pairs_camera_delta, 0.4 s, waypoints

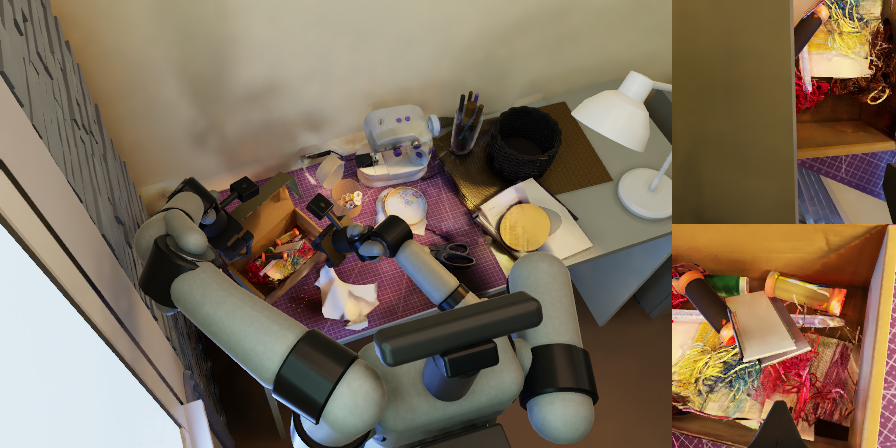R -44 46 1396, -64 14 76, 56 -59 58, 0. L -210 33 1300, 25 39 88, 71 55 -44, 89. Camera 1293, 0 -51 -86

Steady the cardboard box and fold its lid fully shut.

R: position x=+33 y=+2 z=-23 rotation rx=-0.9 ry=+0.7 rz=-1.8 | L: position x=+35 y=+29 z=-26 rotation rx=-3.7 ry=+0.2 rz=-0.4 grip=-1
